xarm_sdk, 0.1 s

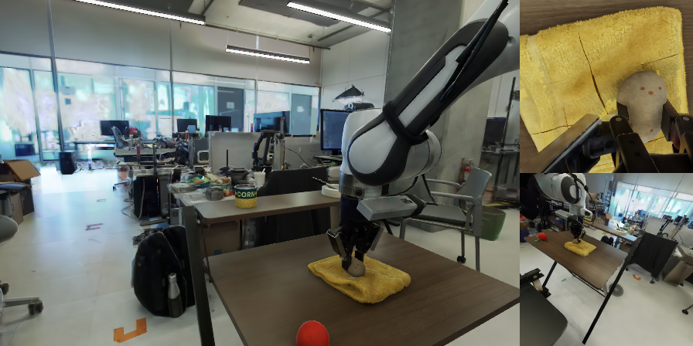R 689 88 48, 1 -1 -100, 3 100 -1, 31. Camera 262 514 355, 90 -40 -17, -40 -92 2
arm.set_servo_cartesian([688.9, 87.5, 47.6, -179.4, 0.7, 178.1])
arm.set_gripper_position(296)

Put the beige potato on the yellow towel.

arm.set_servo_cartesian([695.4, 88.3, 41.5, -180.4, 0.0, 180.0])
arm.set_gripper_position(4)
